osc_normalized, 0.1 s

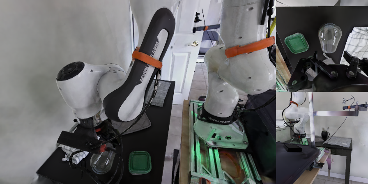R 417 247 107, 0 -13 -99, 100 0 0, 87. Camera 177 513 572, 27 -78 -56, -95 -31 -3

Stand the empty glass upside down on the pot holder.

[-0.004, -0.002, 0.000, 0.003, 0.001, 0.004, -1.00]
